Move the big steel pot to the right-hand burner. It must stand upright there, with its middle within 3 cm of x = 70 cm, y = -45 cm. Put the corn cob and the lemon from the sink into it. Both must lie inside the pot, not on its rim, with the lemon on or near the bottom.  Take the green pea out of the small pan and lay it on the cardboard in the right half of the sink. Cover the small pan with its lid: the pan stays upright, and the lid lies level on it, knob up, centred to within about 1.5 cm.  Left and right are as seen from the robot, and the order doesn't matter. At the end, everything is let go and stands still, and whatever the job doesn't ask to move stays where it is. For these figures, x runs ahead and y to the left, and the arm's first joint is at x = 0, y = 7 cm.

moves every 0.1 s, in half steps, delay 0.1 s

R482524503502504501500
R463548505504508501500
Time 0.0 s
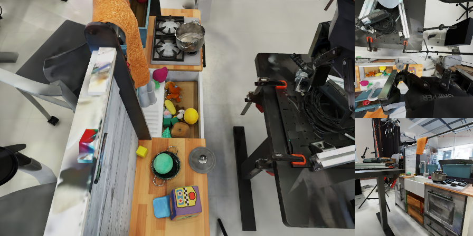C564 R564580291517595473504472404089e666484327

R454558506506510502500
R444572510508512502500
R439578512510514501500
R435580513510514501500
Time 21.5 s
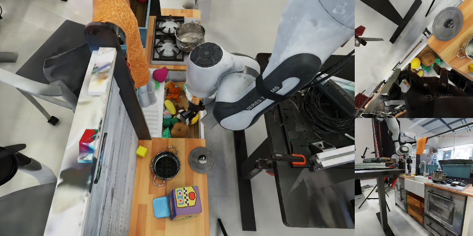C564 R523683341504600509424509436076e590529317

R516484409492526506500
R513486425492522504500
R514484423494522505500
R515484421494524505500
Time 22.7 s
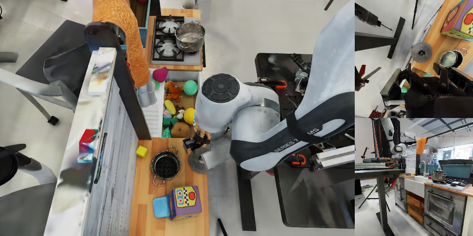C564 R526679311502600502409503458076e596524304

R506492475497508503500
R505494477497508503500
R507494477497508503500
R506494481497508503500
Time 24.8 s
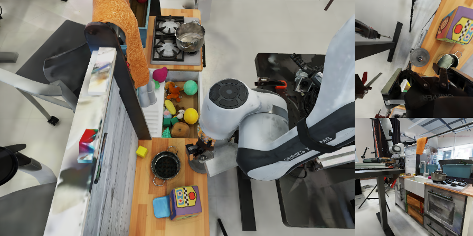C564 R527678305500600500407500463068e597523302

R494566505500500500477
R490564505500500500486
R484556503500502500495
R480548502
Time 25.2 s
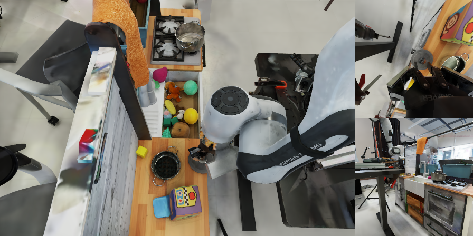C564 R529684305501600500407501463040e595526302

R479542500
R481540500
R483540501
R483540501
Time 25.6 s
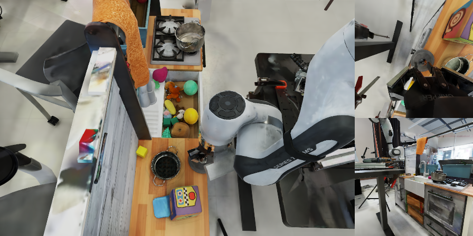C564 R529688305501600500407501464040e593530301

R483536501
R483530501
R485526501
R485522501
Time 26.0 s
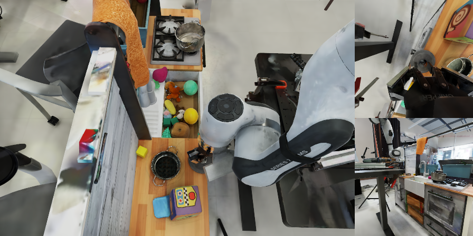C564 R529691305501600501407501464040e592532301

R485520501
R485518501
R485518501
R489518501
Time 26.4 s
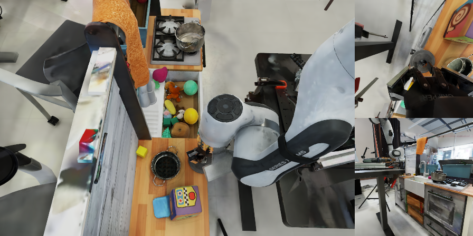C564 R528691305501600500407501464040e592533302

R493514502
R496508501
hold
hold
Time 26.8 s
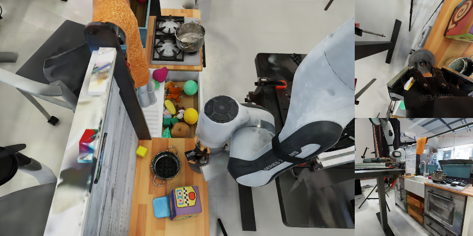C564 R527694305501600500407501464040e591535302

R503496499
R503496499
R504496499
R504496499
R504496499
R504496499
R504496499
R504496499
R504496499
R504496499
R504496499
R504496499
R504496499
R504496501
R502496501
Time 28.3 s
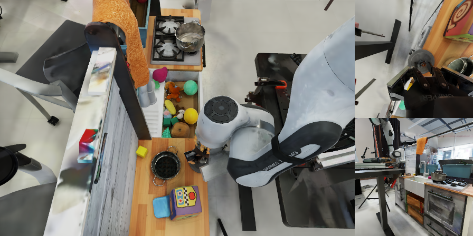C564 R527694305500600500407500464040e591535302

hold
hold
hold
hold
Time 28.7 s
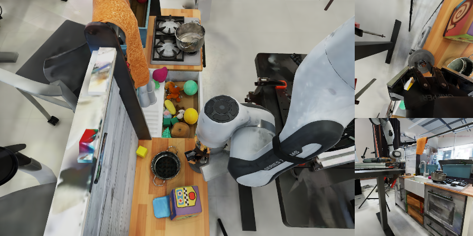C564 R527693305500600500407500464040e591534302

hold
R500502500500500500461
R500502500500500500461
R500502500500500500464
R500502500500500500473
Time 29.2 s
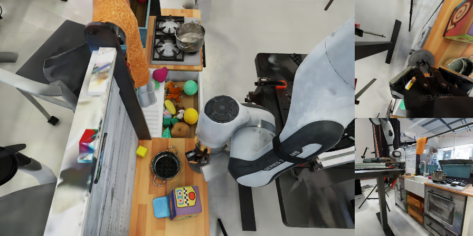C564 R527693305500600500407500464023e591534302

R500500500500500500482
R500502500500500500487
R500500500500500500487
R500500500500500500487
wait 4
R500468500
R500434500
R496388501
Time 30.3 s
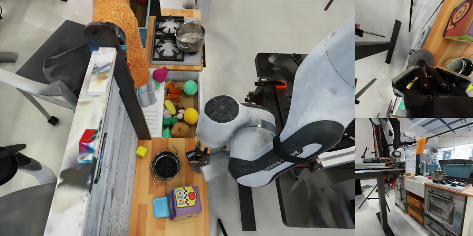C564 R527692305500600500407500464013e592533302

R494354500
R473368493
R453396489
R442434492
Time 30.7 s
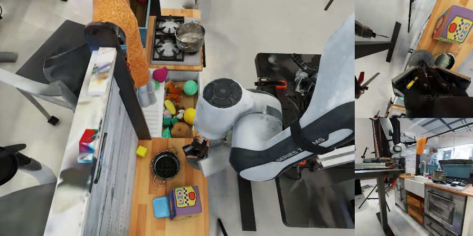C564 R523675304500600499407499463013e597523301

R427484493
R413522496506500500490
R403546494506500500490
R418552499506500500490
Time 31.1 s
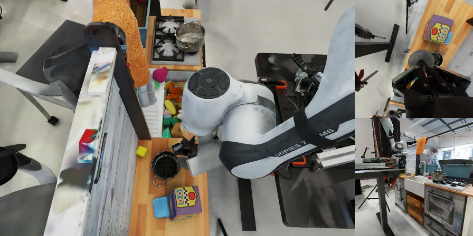C564 R515668301500600497407499463013e598522301

R420562502506502500490
R423562505506502500490
R423558505506502500490
R427554504
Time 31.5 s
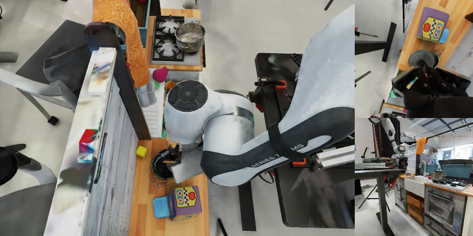C564 R506675299500600498407499463013e594531300

R437546505
R448544505
R458540508
R466538508
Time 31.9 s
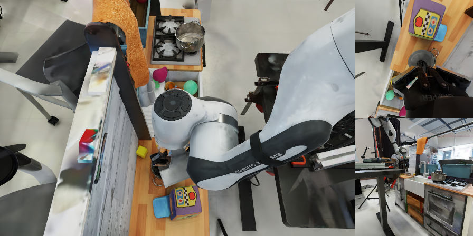C564 R500680298500600499407499463013e590538300

R470536509
R474534509
R474532509
R475532507
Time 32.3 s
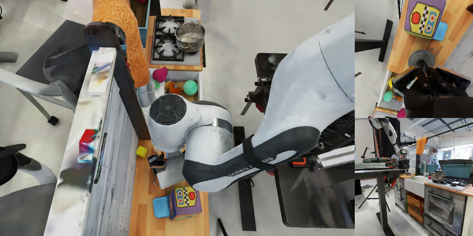C564 R498683298500600499407500463013e589542299

R477528507
R481522509
R483518507
R485514508
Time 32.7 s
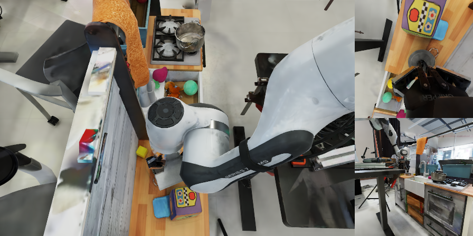C564 R497685298500600499407500463013e588545299

R485512508
R487512508
R487512507
R492512504
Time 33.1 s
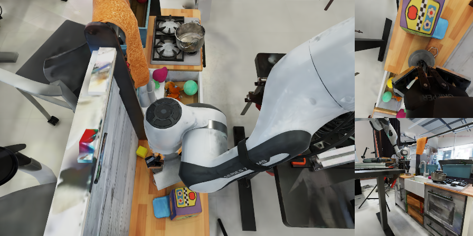C564 R496685299500600500407500463013e588546300

R496508501
R499504497
hold
hold
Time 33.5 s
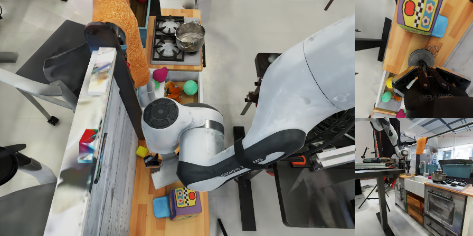C564 R495686299500600500407500464013e587547301

R503502499
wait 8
R503502499500500500530
R502502501500500500530
R502502501500500500529
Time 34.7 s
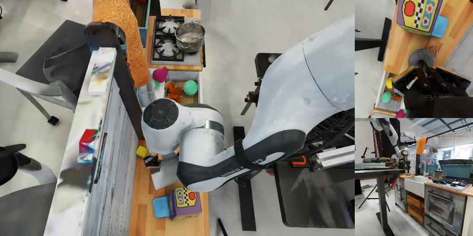C564 R495687299500600500407500464018e587547301

R499496502500500500520
R495490503499500502511
R495490503
R495490503
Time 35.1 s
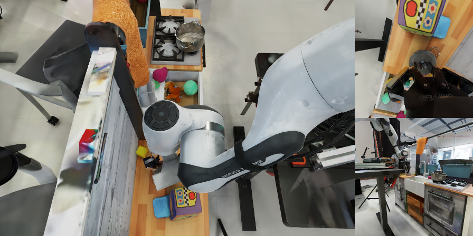C564 R496688299501600500407501464043e587548301

R495490503
R496490501
R497492501
R499494502
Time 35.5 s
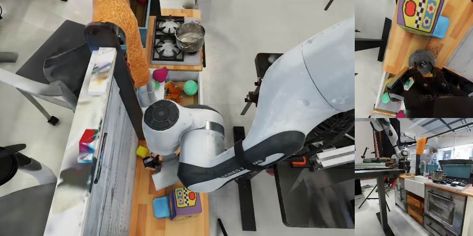C564 R495687299500600500407500464043e587548301

hold
hold
R505468510498502508500
R507434519496502520500
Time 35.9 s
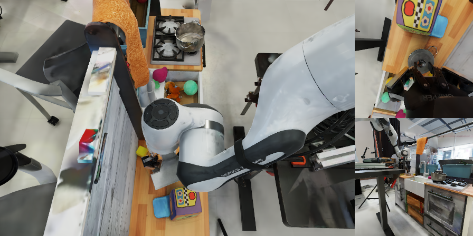C564 R495686299499600500407499464043e587546301

R517434547495502522500
R533444569494500519500
R543464583493500515500
R544490587493500515500
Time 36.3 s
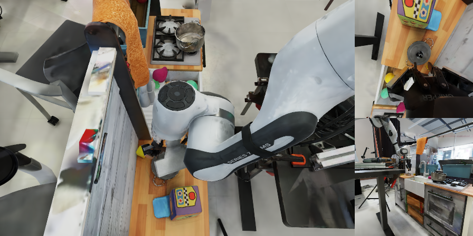C564 R493679307488599500407488465043e589539304

R541506589493500515500
R537518583495500515500
R529514555497498510500
R524514552496498511500
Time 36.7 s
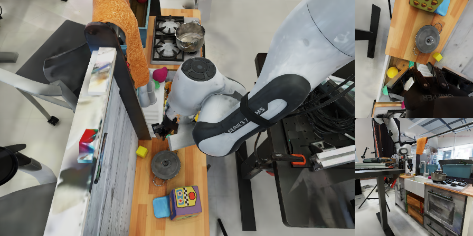C564 R498680322480598498408481467043e588535314

R520514555496498513500
R521518565493498515500
R519514554495500509500
R518518562497500510500
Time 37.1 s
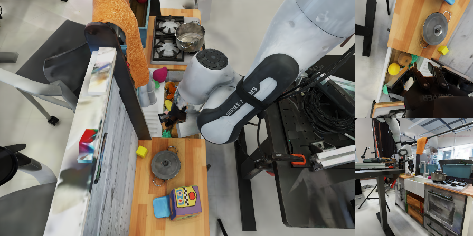C564 R501683331474597496409474467043e587535324

R515520566496500511500
R516528570495500515500
R514528555496500511500
R514532561496500511500
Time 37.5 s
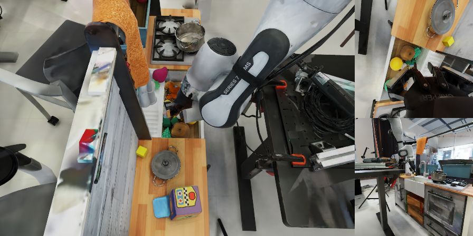C564 R503684342469595495410469468043e587536337

R511534564498500514500
R511536571497498516500
R510532554498498512500
R510534560498498512500
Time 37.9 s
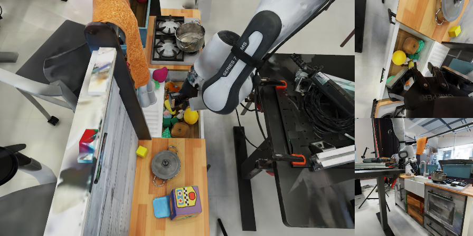C564 R505687353463593494412463469043e590540352

R510534562498500514500
R508534561498500514500
R508532555496500513500
R506530548496500511500
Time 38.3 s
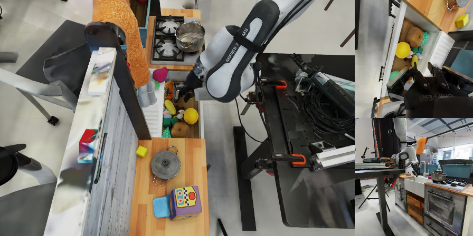C564 R508690363458590494414458470043e594545365

R502526539499500510500
R497524530499500510500
R495522523499498508500
R491522520499498508500
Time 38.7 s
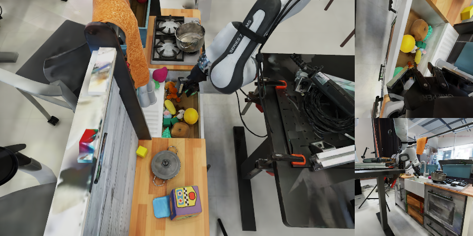C564 R510693370455589493416455471043e598549374

R491520520499500508500
R491520520499500508500
R492520518498500508500
R492522518498500506500
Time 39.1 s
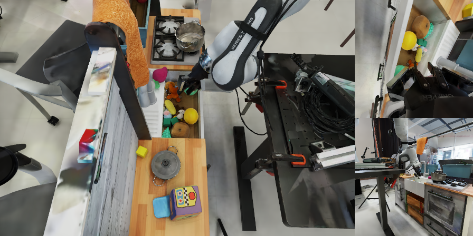C564 R510693373452588492417452470043e601551378

R491520516
R491518510
R489516503
R490514499
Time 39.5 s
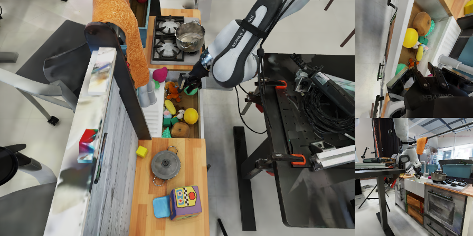C564 R511694375451587492417452471043e602553380

R490514499
R492514499
R494514500
R496512501
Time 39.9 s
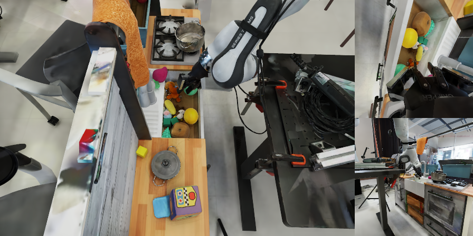C564 R510695375451587492418451471043e602554380

R497506503
hold
hold
R500496500
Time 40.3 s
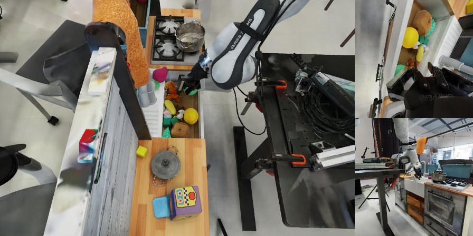C564 R509697375450586492418450471043e602556381

R501496498
hold
hold
R503498499
R504498499
R504498499
R503498499
R504498499
R504498499
R504498499
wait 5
R490518499494510498500
R478540495489520496500
R464566493489522496500
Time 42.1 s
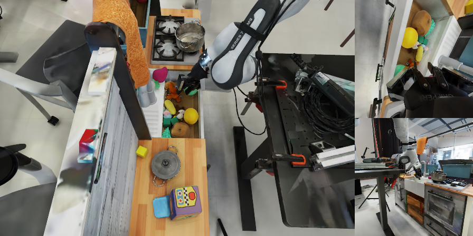C564 R509696375450586492418450472043e602557380

R451584491488520498500
R452580491492514499500
R454580494494512498500
R458574499496508499500
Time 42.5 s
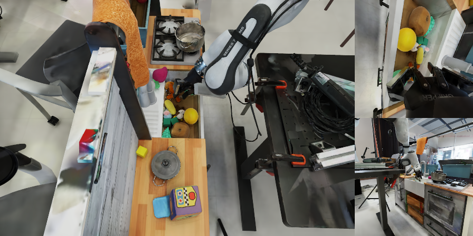C564 R506703373450586492416450479043e600563378

R460568500496508499500
R462562501496506499500
R470552501496506499500
R474548502496506499500
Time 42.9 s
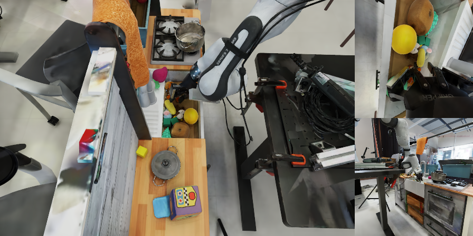C564 R502709373450586493416450480043e597570375

R477544501496506499500
R479542502494506498500
R479542500495506496500
R481542500497504497500
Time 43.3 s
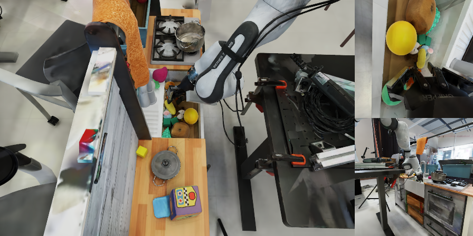C564 R500712373450586493416449480043e596573374

R482540498497504497500
R484536497496506499500
R488532498496506499500
R492528499496506499500
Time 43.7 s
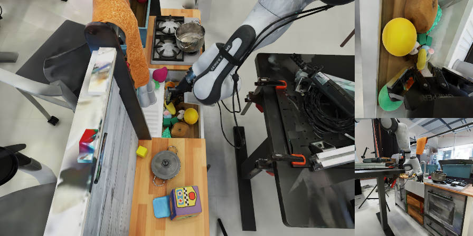C564 R498714373450586493416450480043e596576372

R494526500496506499500
R494524500496504499500
R494522500496504499500
R494520500496504499500
